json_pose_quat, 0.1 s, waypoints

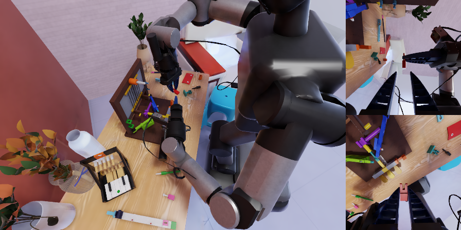R 338 -75 236, -14 -4 -99, -53 -84 11, 17. L 311 -12 229, 19 -98 -3, 8 -1 100, 33. Camera 220 458 796, 13 -55 -83, -97 -22 -1
{"right": {"position": [0.338, -0.075, 0.236], "rotation": [0.040, 0.957, -0.282, -0.059], "gripper": 0.017}, "left": {"position": [0.311, -0.012, 0.229], "rotation": [0.695, 0.711, 0.095, 0.040], "gripper": 0.033}}

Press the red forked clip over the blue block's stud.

{"right": {"rotation": [0.040, 0.956, -0.285, -0.058], "gripper": 0.000}, "left": {"position": [0.308, -0.014, 0.228], "rotation": [0.706, 0.699, 0.114, 0.026], "gripper": 0.034}}
